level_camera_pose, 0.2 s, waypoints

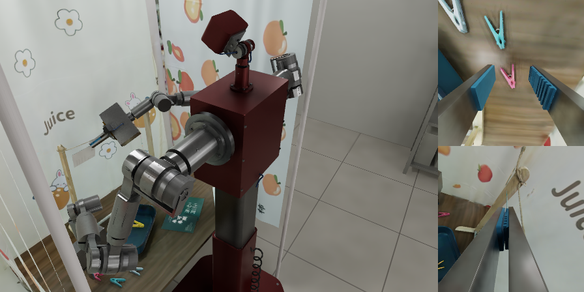R -474 713 1025, -79 44 -43, -61 -58 54, 1. L -449 1072 729, 6 100 -2, -49 1 -87, 46. Camera 1142, 0 58 82, 100 0 0
R382678506421544457439442554001 L388768432506600498451501413046

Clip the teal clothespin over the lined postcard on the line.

R378676509421543457439442554000
